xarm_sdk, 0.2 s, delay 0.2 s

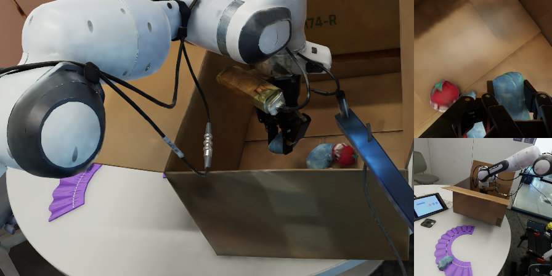R 633 -178 92, -28 20 -94, 54 84 2, 38. Camera -4 -561 871, 56 48 -67, 31 -88 -36
arm.set_servo_cartesian([633.5, -178.4, 92.3, 179.0, -20.1, 147.9])
arm.set_gripper_position(367)

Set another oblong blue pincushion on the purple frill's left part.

arm.set_servo_cartesian([626.1, -179.5, 103.9, 180.2, -20.7, 147.6])
arm.set_gripper_position(0)
